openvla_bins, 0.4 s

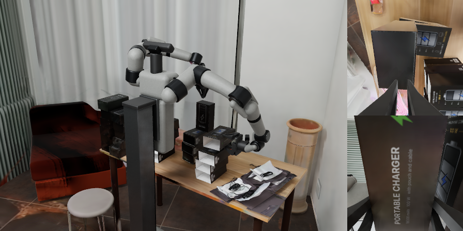R 273 136 1724, -78 -20 59, 2 94 35, 62. L 182 -119 1962, 7 92 39, -65 34 -68, 11. Camera 969, 0 -94 -34

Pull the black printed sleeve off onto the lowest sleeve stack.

128 130 128 127 128 128 164 130 129 127 129 128 128 27
